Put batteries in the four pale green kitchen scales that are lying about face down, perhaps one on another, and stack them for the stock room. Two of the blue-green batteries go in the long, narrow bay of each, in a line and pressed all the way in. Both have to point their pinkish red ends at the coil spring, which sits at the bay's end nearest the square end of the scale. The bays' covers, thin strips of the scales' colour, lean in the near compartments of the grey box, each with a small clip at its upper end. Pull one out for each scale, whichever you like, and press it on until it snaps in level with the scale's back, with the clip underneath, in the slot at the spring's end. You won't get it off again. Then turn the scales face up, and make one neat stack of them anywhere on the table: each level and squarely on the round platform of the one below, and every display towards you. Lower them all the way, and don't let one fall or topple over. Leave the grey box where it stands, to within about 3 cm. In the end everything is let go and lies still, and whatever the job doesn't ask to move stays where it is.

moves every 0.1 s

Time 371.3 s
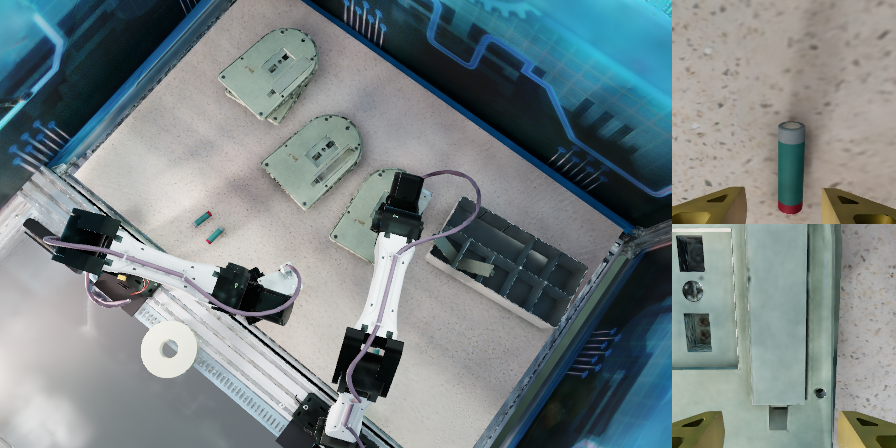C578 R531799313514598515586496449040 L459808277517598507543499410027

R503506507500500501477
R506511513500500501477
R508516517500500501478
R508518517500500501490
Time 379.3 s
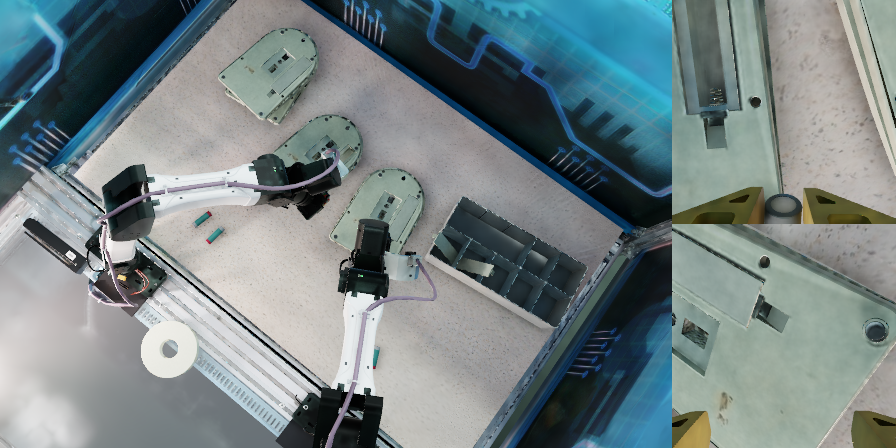C578 R518800302516591539489541409053 L488800333530593519562496421013

R495489501519512499508 L522497536505497495490
R493494496519513500505 L526498541506497494490
R495490500517511499500 L522499537506497495490
R497487505518510499500 L517501532505497496490
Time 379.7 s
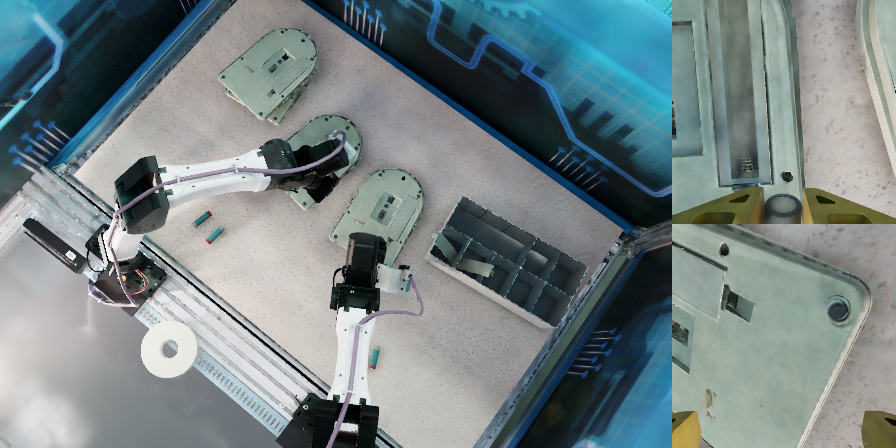C578 R516803299518588545481548414059 L493800343532592522564496424013

R499487508518509499500 L516501527505498496490
R500490505516508499500 L516500525506498496490
R499489505515507499500 L514500524506498496490
R499487506514506498500 L513500522505498497490
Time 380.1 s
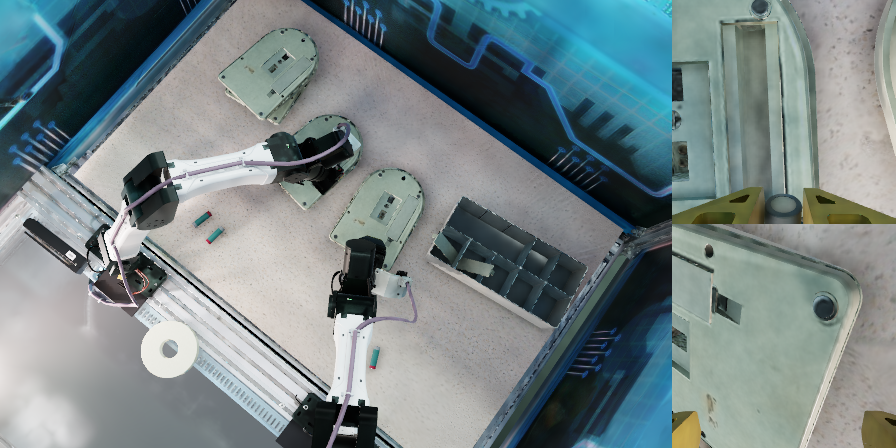C578 R515805299519585549475553419059 L496802348533591524566496425013

R499485506514506498500 L512499521505498497490
R500485506513505498500 L511498520505498497490
R500486505512505498500 L509499519505498497490
R500486504512505498500 L509499518505498497490
